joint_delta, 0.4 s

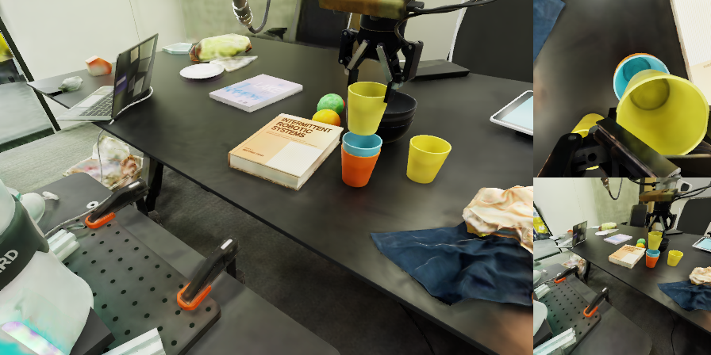R joints -4 21 -5 -117 3 139 -2, 593 -88 198, 2 2 -100, 16 99 2, 78. Camera 40 -310 412, 61 53 -58, 65 -76 -2

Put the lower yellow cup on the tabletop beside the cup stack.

R505490494494484485511461
